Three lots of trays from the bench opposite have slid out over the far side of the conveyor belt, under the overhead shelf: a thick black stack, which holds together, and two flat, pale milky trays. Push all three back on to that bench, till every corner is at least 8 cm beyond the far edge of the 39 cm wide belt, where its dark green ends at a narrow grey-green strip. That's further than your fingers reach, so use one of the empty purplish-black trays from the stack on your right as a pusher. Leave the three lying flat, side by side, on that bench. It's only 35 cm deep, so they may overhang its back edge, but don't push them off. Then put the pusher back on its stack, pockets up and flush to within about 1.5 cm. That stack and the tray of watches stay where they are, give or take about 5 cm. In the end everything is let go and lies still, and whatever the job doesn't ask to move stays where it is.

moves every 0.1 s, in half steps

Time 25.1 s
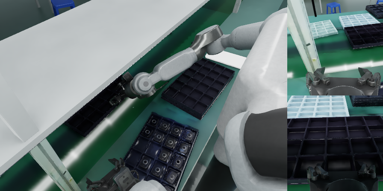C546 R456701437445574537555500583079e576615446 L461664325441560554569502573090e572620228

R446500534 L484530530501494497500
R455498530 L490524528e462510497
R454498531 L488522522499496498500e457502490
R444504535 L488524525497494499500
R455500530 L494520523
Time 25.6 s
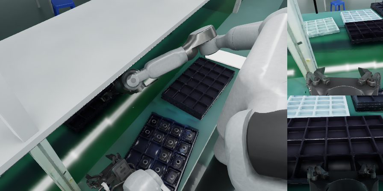C546 R444701445445574537555500583079e568613442 L458670331440561551565501576090e564625230

R455500530 L492518520501496497500e463502496
R446506534 L487520521e451500492
R457502529 L491516518
R459500528 L492516517499496498500
R450504529 L489518519e461506502
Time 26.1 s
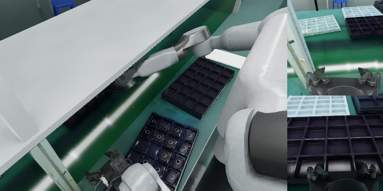C546 R433703452444574537555500583079e561612438 L455674336439562549563501578090e557627231

R490498507 L491518526502496499500e452500496
R536492475 L491520518499496498500
R540498473 L497514514
R546506471 L496510512e464492493
R556500469 L493512512e453486488
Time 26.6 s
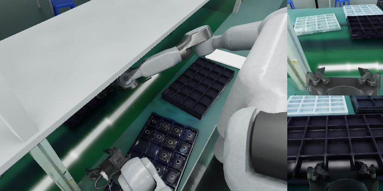C546 R439701448444574538556499583078e564612440 L453678339438563547560500580090e549627230

R553502464 L495510511
R556504465 L498510511499498498500
R561504461 L495508511e462492497
R555506463 L495508511e452482489
R556506465 L493508507498498501500
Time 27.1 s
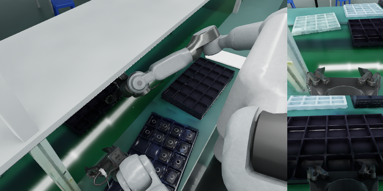C546 R452701440444574538556500583078e574615445 L452680342438563546559500580090e540625229

R560502464501500502490 L497510509
R554506466 L499508510e466488496
R556508462 L497508507e456480491
R561504461 L496506508500500500500
R553504464 L498506508
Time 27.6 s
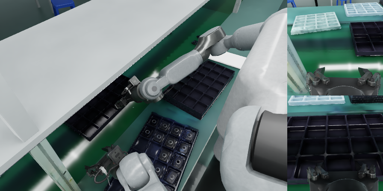C546 R465701431444573538556500583079e581617447 L451682343437564545559500581090e534623229

R546506454 L497506507499498498500e472492502
R545502445 L497506509e464488500
R531504450 L496502508
R504504445 L499504506
R480500439 L498506504500498500500
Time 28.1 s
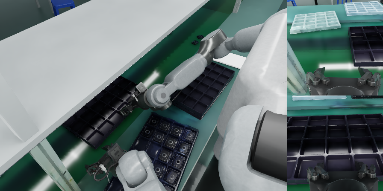C546 R471701421444573539557499582078e582620445 L451683345437564544558500582090e530622230

R478500438 L498504504e476490500
R475502442 L497504507e470486498
R468504445 L494506506
R474512455 L498508508500498500500
R487522473 L497506507
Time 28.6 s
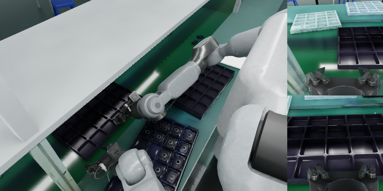C546 R465702409444573538556500583078e574623437 L450684346437564543557500582090e526622231

R501520494 L497506509e479496505
R503510498 L496506508500498500500e473492503
R501502497500498500514 L496506508
R501502497500498500511 L498506508
R506474494508498512509 L496506508501498497500
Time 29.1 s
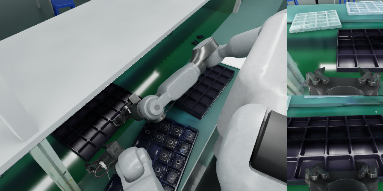C546 R465702409442572539556500583086e574624437 L449686348436564543556500583090e523622232

R512448492516500523500 L496508508
R533450502510498515500 L499504506e483494504
R545460520 Le480488499
R531474528
R530484538 L510502525
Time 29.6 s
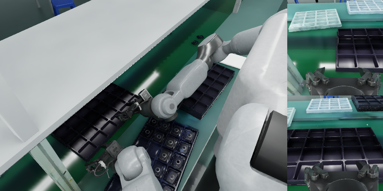C546 R471692411436564542555500583088e580622442 L449687349436565542555500583090e520622234

R540488548 L518506548
R536490550 L520506547
R539494554 L519506550
R542494556 L523508559e490536550
R539496554 L525508555e486526543
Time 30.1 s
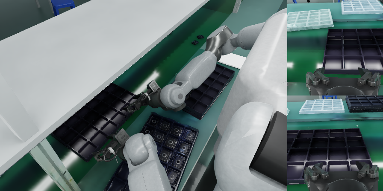C546 R479690421436564542555500584088e590617450 L453688360436565542555500584090e520630242

R540496555 L522508555
R542494556 L522508562
R540496553 L524508556
R541496554 L521508553
R544496555 L523510559e489524556
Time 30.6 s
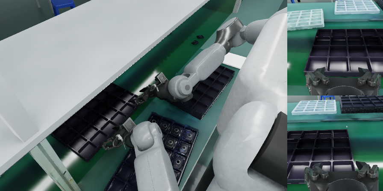C546 R488689434436564542555500584088e603610457 L459690375436565542555500584090e521638255

R541498554 L524508556e484516547
R543498553 L521506556
R547496555 L525508563
R543498553 L525508555
R544498555 L521510553
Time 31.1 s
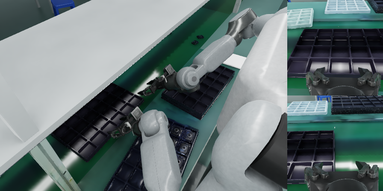C546 R498688447436564542555500584088e616602461 L465692389437565542555499583090e520643269

R546496554 L521510560e490512557
R545498552 L522508555e486506551
R545498552 L520506554
R547498555 L524508561
R545500552 L525506555
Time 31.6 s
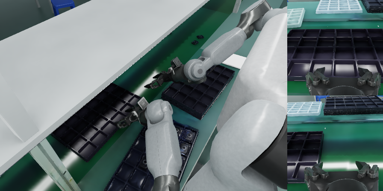C546 R507687459436564542555500584088e627594463 L470694403437565542555499583090e519646282

R545500552 L520508551
R542498549 L519508553e488500554
R544498550 L521506553e484496552
R528500531 L510504529
R514502514 L510504525
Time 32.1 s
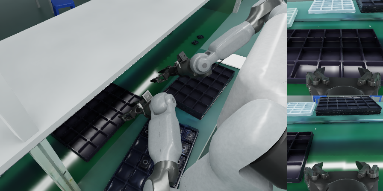C546 R514686468436564543555500583088e635587462 L474695413437565542555499583090e518647292

R507504503 L511504527
R506504501 L512500528e486494529
R506504501 L507502522e480490523
R503502501 L505500518
L506502516
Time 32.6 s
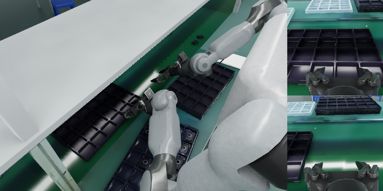C546 R514686468436564543555500583088e635587462 L476696418437565542555500583090e516646297

L507500514
L506500513
L506500513e486492514
L505498514e484492516
L501496512
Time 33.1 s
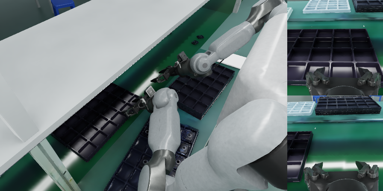C546 R514686468436564543555500583088e635587462 L477697421437565542555499583090e515645300

L501500504
L505500504
L502500503
L502498503
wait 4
L498502504
L496506505
L493510507
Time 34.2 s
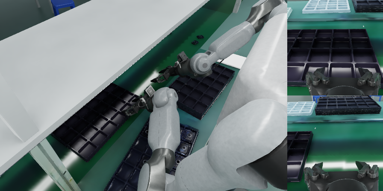C546 R514686468436564543555500583088e635587462 L477697422437565542555499583090e515645301

L495508503
L495506503
L495508503e483490507
L493510504e478490507
L491506501
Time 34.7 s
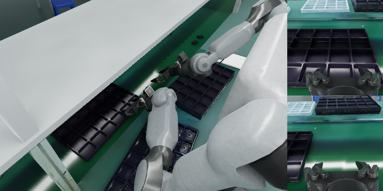C546 R514686468436564543555500583088e635587462 L476699424437565543555499583090e513643303

L493510497
L494514499
L494516499
L496510498
L498508501e485492503
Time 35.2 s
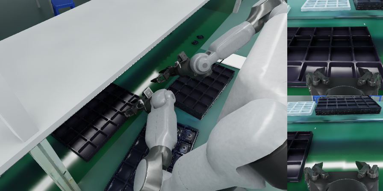C546 R514686468436564543555500583088e635587462 L475701424437565542555499583090e512643303

L498510501e483490504
L492512498
L492512496
L496510498
L499512498
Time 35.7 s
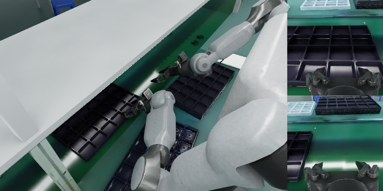C546 R514686468436564543555500583088e635587462 L475703424437565542555499583090e510642304

L499512498
L499512498e488494503
L500512500e486492505
L500500500
L500500500
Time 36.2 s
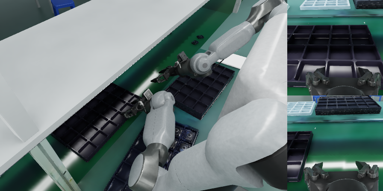C546 R514686468436564543555500583088e635587462 L475704425436564543555499583090e509641305

hold
hold
L499498498
L499496498
L500496500501500502460
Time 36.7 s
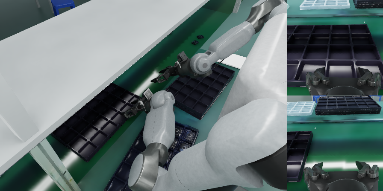C546 R514686468436564543555500583088e635587462 L475704424437565542555500583085e508641305

L500496500503500501460
L500500500502500499460
L500500500500500500460
L500502500500500500460
L499502498500500500460
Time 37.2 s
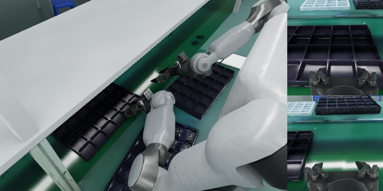C546 R514686468436564543555500583088e635587462 L475703425436564543555499583079e508641305

L499490498
L500478500
L498466501
L497458502
L494470502
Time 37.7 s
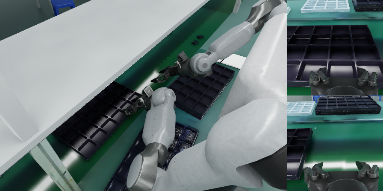C546 R514686468436564543555500583088e635587462 L475698424437565543555499583079e507640304

L497486502
L497496499
L497496499
L497496499
L497496499
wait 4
L489498473498500497490
L478498445497500495490
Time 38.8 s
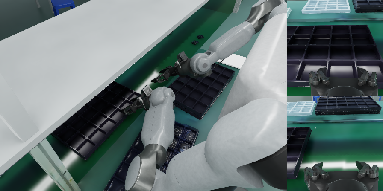C546 R514686468436564543555500583088e635587462 L473697421437566542555500583079e506640301

L480498453
L487498456499500496490
L486498447497500492490
L478500442497500495490
L477498448498500497490e500498447
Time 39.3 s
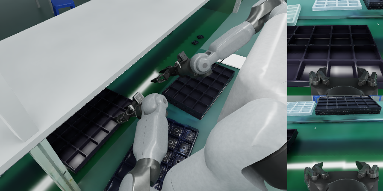C546 R514686468436564543555500583088e635587462 L467696407439569540555500584079e502638288

L478500442e503496440
L475500445499500496490
L473502449
L467502447
L470504448
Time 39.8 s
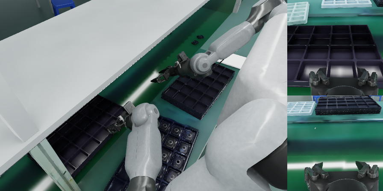C546 R514686468436564543555500583088e635587462 L459697393441570539555500583079e500634275

L470504448
L469504446e503484447
L467504447e505486453
L470504448
L469504446
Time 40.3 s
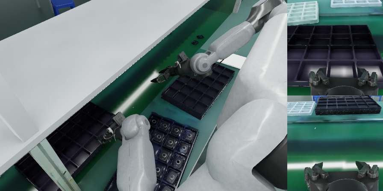C546 R514686468436564543555500583088e635587462 L451697380441570540556499583079e499629262

L469504446
L468504449
L466504446
L467504447
L470504455e509484467
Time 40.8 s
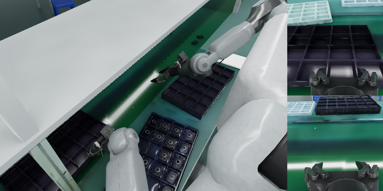C546 R514686468436564543555500583088e635587462 L442698367441570540555500583079e498623252

L471504457e510486469
L456504481
L446506512
L441502537
L438504540
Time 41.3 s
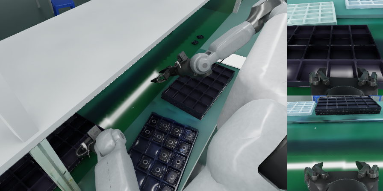C546 R514686468436564543555500583088e635587462 L430698368441570540556499583079e497623255

L452504530
L452506530
L446508534
L454504531
L451506528
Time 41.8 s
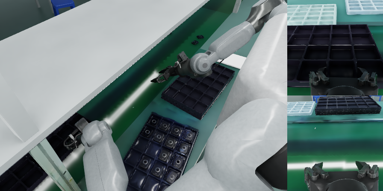C546 R514686468436564543555500583088e635587462 L418698376441570540555499583079e492624265

L446508534
L452506530
L451508528
L445514532
L454510529
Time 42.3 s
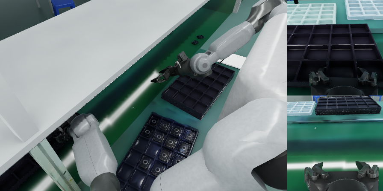C546 R514686468436564543555500583088e635587462 L405699385441570540555499583079e488624278

L453510527
L446516531e475482560
L453512527e478480553
L451510524
L445514530
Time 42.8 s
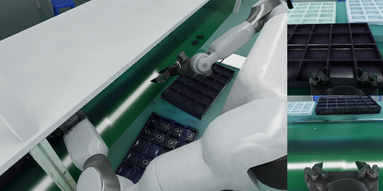C546 R514686468436564543555500583088e635587462 L393701392441570540556499583079e483621289

L490506507
L538500474
L542504476
L553500496
L565492497
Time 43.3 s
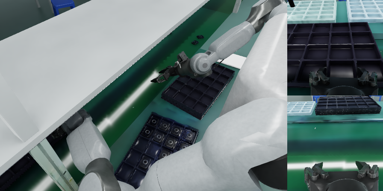C546 R514686468436564543555500583088e635587462 L398701390440570539555500584079e484622287

L562500495
L561500515
L564496527
L559500527
L561502534
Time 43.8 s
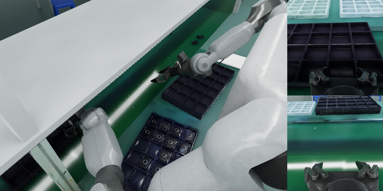C546 R514686468436564543555500583088e635587462 L414701392441570539555500584079e489626282

L564500534e509510506
L560502532e507508507
L561502534
L563502532
L561504534
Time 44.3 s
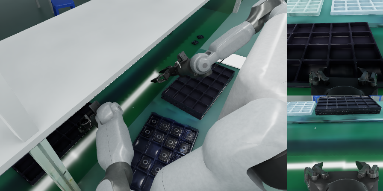C546 R514686468436564543555500583088e635587462 L427701399441570539555500584079e491629284

L563504532503502501490
L564502531
L562504531
L562502531
L562502531
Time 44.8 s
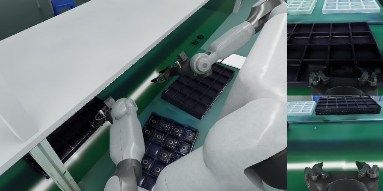C546 R514686468436564543555500583088e635587462 L440700405440569539555500584079e495633288

L563504532
L563504532
L563502530
L562504531
L562502531
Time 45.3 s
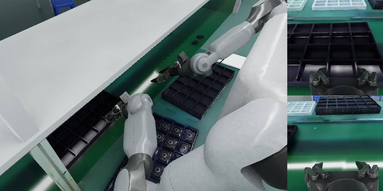C546 R514686468436564543555500583088e635587462 L454701412440570540555499583079e500637293

L562502531
L562502531
L557504527
L550504524
L545506520
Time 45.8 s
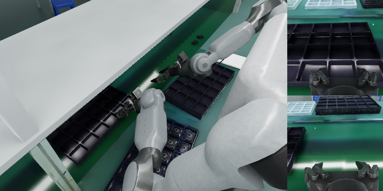C546 R514686468436564543555500583088e635587462 L468700419440569540555499583079e505640300

L524518508
L510526501
L508522502
L508512502
L506504501500500500514
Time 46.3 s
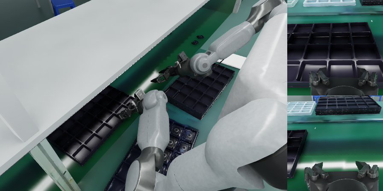C546 R514686468436564543555500583088e635587462 L469703420440569540555500583079e507641301

L506504501500500500512
L507504503500500500510
L504506499
L502504499
hold
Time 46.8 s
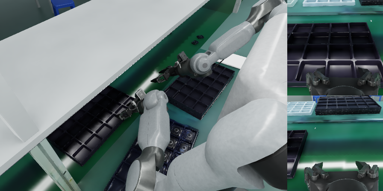C546 R514686468436564543555500583088e635587462 L470703420440569540555500583089e507641301

hold
L505474497503500505500
L510448493508500512500
L511460498507500507500
L508486502
hold
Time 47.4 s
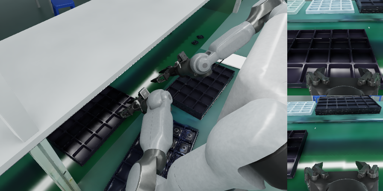C546 R514686468436564543555500583088e635587462 L471697419436565542555500584089e507641298

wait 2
L495478479
L488460457
R484506480 L484456443
R465510459 L489460440
R462508451 L495474453
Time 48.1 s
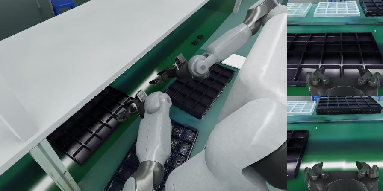C546 R511687464437564543556499583088e631590463 L468689407436565542555500584089e504639287

R460510447 L496476455e508500451
R456512445 L495476446e510498443
R454512442 L491478448
R453512440 L494476451
R451512441 L495474446
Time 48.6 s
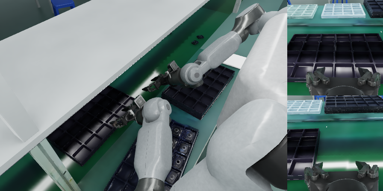C546 R502689453437564544556499583088e620599461 L467684394436565542555499584089e504637274

R454510442 L494478448
R454510442 L493476450
R451512441 L493474442
R453510445 L493476450
R454508442 L495476453e506480448
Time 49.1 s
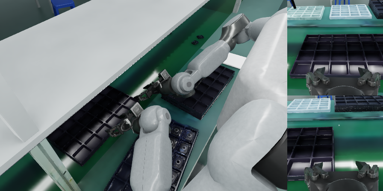C546 R492692442437564543556499583088e608608458 L465679382436565542555500584089e503632261

R451508441 L495476446e507474442
R454508442 L493478447
R452508443 L493476450
R451510441 L492474445
R455508444 L493476450
